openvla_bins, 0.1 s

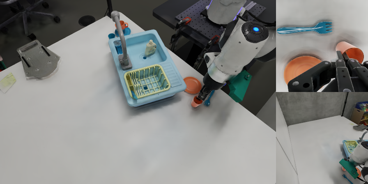R 277 24 673, -7 53 85, -60 65 -46, 5. Camera 657, 1 -46 -89

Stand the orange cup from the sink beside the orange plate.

128 128 128 128 128 128 0
